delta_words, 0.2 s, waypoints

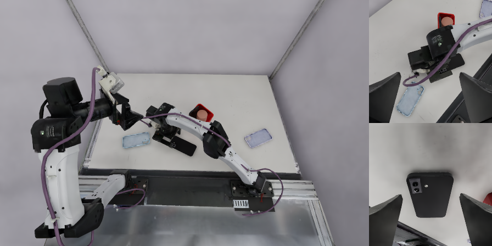R -63 812 358, -2 100 1, 46 0 89, 89. L -182 457 323, 70 37 61, 66 0 -75, 90. Camera 848, 0 87 49, 100 1 0

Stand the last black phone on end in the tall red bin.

R left 6 down 14 away 1 tipleft 1 open 1 L left 1 down 1 away 2 tipaway 0 open 1
